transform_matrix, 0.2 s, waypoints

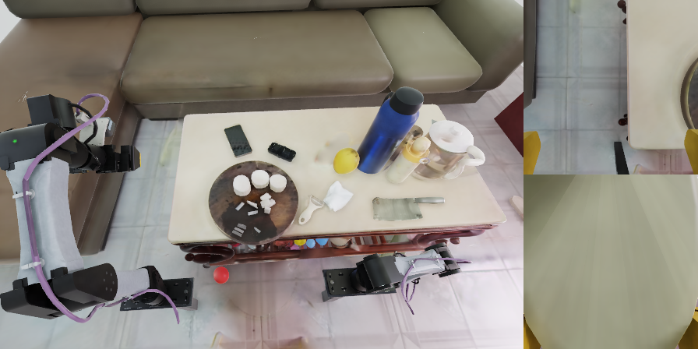R 106 -614 35, 42 -36 -83, -65 -76 0, 79. L 280 357 763, 48 -1 -88, 0 -100 1, 93. Camera -107 -3 1290, 53 -3 -85, -6 -100 0
right matrix: 0.633 -0.652 0.417 0.106 -0.544 -0.758 -0.360 -0.614 0.551 0.001 -0.835 0.035; gripper: 0.079
left matrix: 0.877 0.003 0.480 0.280 0.006 -1.000 -0.005 0.357 0.480 0.008 -0.877 0.763; gripper: 0.093

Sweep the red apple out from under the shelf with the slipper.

right matrix: 0.633 -0.630 0.449 0.111 -0.521 -0.777 -0.354 -0.621 0.572 -0.010 -0.820 0.042; gripper: 0.039
left matrix: 0.877 0.003 0.481 0.280 0.007 -1.000 -0.006 0.357 0.481 0.008 -0.877 0.764
